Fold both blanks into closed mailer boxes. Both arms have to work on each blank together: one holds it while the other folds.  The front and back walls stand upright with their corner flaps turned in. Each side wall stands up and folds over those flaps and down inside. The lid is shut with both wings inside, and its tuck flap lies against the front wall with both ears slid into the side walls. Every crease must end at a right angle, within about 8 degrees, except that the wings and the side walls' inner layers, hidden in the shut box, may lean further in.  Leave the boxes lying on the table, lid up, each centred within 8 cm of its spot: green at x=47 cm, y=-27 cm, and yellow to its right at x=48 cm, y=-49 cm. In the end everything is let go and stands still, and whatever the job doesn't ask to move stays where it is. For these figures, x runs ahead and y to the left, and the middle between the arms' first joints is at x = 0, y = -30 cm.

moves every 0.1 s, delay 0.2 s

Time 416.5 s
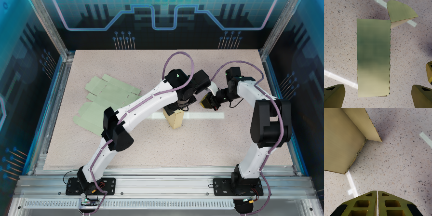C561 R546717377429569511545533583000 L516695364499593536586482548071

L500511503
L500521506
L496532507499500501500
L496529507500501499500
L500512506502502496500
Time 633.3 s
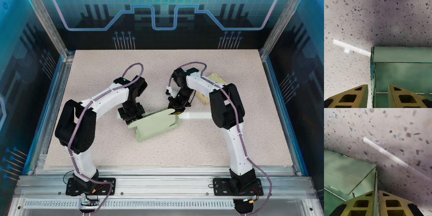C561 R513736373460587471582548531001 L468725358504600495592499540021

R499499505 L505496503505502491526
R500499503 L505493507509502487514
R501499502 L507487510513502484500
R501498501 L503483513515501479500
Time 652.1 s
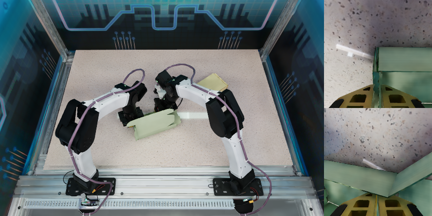C561 R496731372459591494587541529000 L467732357502600497593500535006

R501503499 L501502504
R500503499 L501502504
R500503499 L500502504
R501503498 L500502504
R501503499 L500502504
R500503500 L501502504
R500503501 L501502504
R499503503 L500502504
R499503502 L500502504
R499502503 L500502504
R499502503 L501502504
R499503503 L501502504
R499503502 L500502504
R499502503 L501502504
R499503502 L500502504
R500503502 L500502504
R502506499 L500502504
R502507498 L500502504
R502506497 L501502504
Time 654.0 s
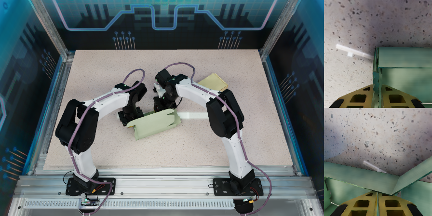C561 R495730373458591495586541529000 L467732357502600497593500536006

R501504498 L500502504
L500502504
L500502504
L501502504
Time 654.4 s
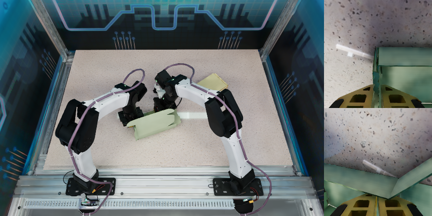C561 R496732373459591494587541529000 L467732357502600497593500536006

R504496493498499499500 L501502504
R507492487496498499500 L501502504
R511481486493496500500 L500502504
R514470487491495502500 L500502504
R522469492492494505500 L501502504
R533476497492494507500 L500502504
R542485496491495507500 L500502504
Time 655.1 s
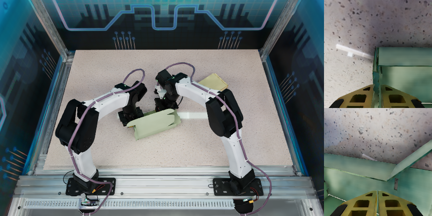C561 R498729370461591488587541529000 L467732357502600497593500536006

R543486495492495508500 L500502504
R533493491494495507500 L500502504
R523500486496495505500 L501502504
R511497485498496504500 L501502504
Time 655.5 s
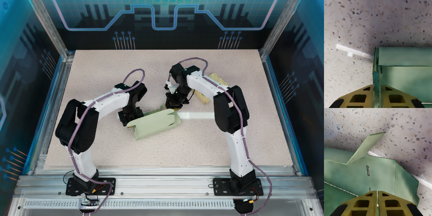C561 R513728375458589481585546526000 L467732357502600497593500536006

R503492487499497505500 L500502504
R500490492501497505500 L500502504
R499493494501497506500 L501502504
R503497495501498505500 L501502504
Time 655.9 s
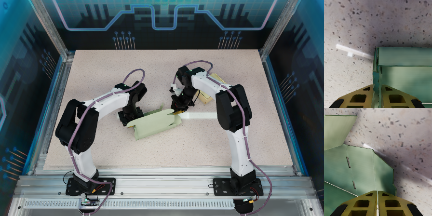C561 R516731373459588477585546526000 L467732357502600497593500536006

R506500497501498505500 L500502504
R507501498501499505500 L500502504
R506501499501500505500 L500502504
R503499495500499505500 L501502504
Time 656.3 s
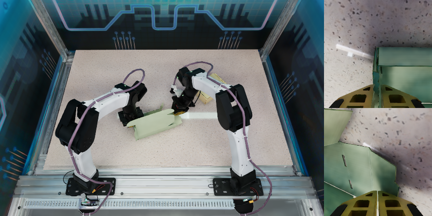C561 R518733372459588477584546527000 L467732357502600497593500536006

R501496491498498505500 L500502504
R496479490493497508500 L500502504
R493465488487495512500 L501502504
R480453478479499520500 L501502504
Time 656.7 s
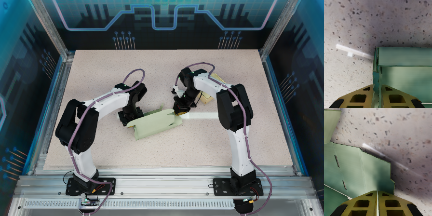C561 R518733372458587476584548527000 L467732357502600497593500536006

R470451466472502527500 L500502504
R478469463475502520500 L500502504
R487482473482501513500 L501502504
R494490484490501507500 L501502504
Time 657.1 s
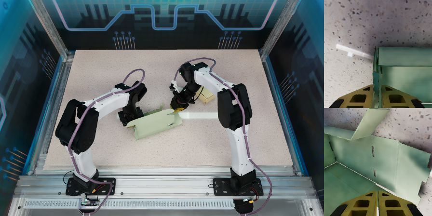C561 R513722369443574464573565519000 L467732357502600497593500536006

R496493488493500505500 L500502504
R497494489494500504500 L500502504
R498495489494500504500 L500502504
R499495489494500504500 L501502504
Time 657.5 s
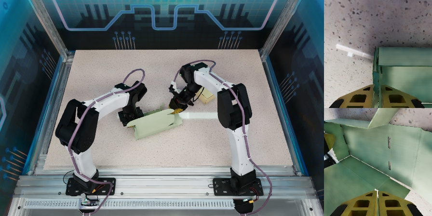C561 R512720368441571462571568516000 L467732357502600497593500536006

R499495489494500503500 L500502504
R499497490495500502500 L500502504
R500498492496499502500 L501502504
R501499494 L501502504
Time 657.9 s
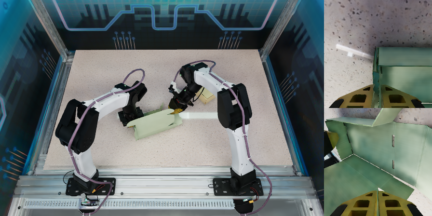C561 R511719367439568460570570514000 L467732357502600497593500536006

R501499497 L500502504
L500502504
L501502504
L500502504
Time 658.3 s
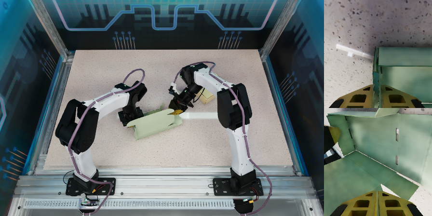C561 R511719365438566458569572512000 L467732357502600497593500536006

L500502504
R500501494 L500502504
R500502486501501500500 L500502504
R502501481 L501502504
R501492484505501501500 L501502504
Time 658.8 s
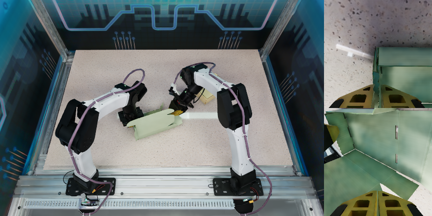C561 R512722362440565454570571509000 L467732357502600497593500536006

R496484496509501503500 L501502504
R495484503509501503500 L500502504
R505492512508501503500 L500502504
R516498518507501502500 L500502504
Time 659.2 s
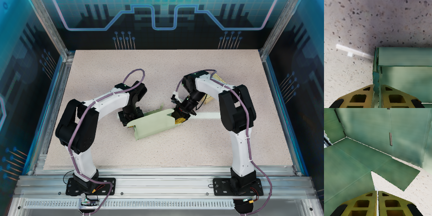C561 R514722356440565454570571509000 L467732357502600497593500536006

R521508510507501502500 L500502504
R524518501506502502500 L500502504
R511525488505501500500 L500502504
R495521486507499501500 L500502504
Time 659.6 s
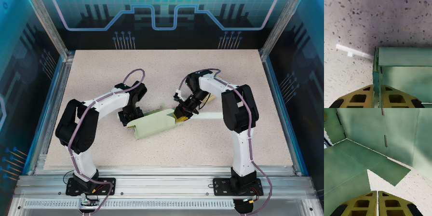C561 R518724357439565455569572509000 L467732357502600497593500536006

R490507499511499502500 L500502504
R489497506511499502500 L500502504
R493492511510501502500 L501502504
R496491511508502501500 L501502504
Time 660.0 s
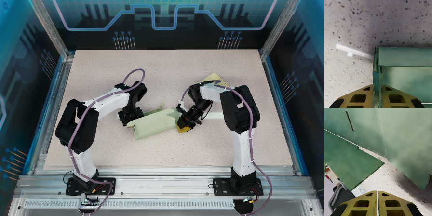C561 R520732349440564452570571508000 L467732357502600497593500536006

R495492514507502501500 L500502504
R493492517506502501500 L500502504
R492492521506502501500 L500502504
R490492525506502501500 L500502504
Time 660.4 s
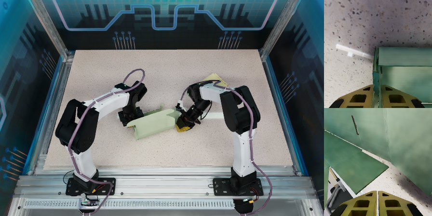C561 R520732350439565454569571509000 L467732357502600497593500536006

R489494525505501500500 L500502504
R490498521 L500502504
R493500514 L500502504
R495500508 L500502504
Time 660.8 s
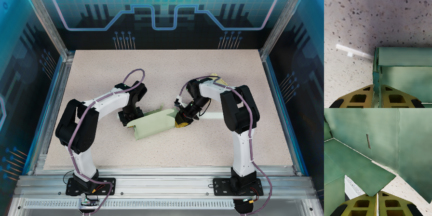C561 R517730356438566458568572513000 L467732357502600497593500536006

R496499505 L500502504
R496499505 L500502504
R496499506 L500502504
R497499506 L500502504
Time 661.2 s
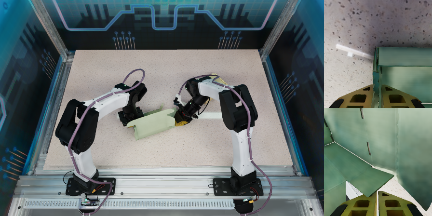C561 R517730357438566457568572513000 L467732357502600497593500536006

R497499505 L500502504
R499500502 L501502504
L501502504
R501502501 L500502504
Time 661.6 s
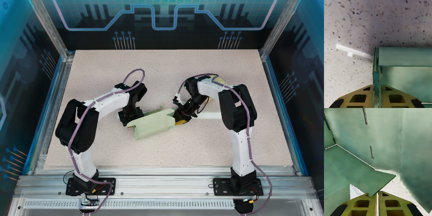C561 R516730358438566458568572512000 L467732357502600497593500536006

R502502501 L500502504
R501501501 L500502504
L501502504
L500502504
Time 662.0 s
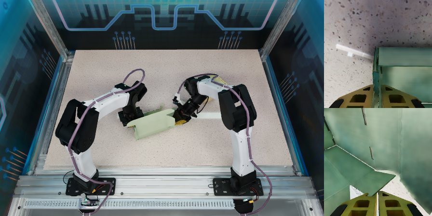C561 R516730358438566458569572512000 L467732357502600497593500536006

L500502504
R497500503500499499500 L500502504
R494501505500498498500 L501502504
R490501507500496496500 L501502504
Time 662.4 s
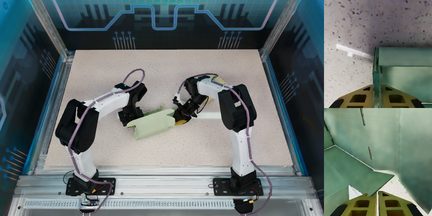C561 R516730358439567458569571512000 L467732357502600497593500536006

R489502505500495494500 L500502504
R489501503500494493500 L500502504
R490501501500494493500 L500502504
R491501499500493493500 L500502504
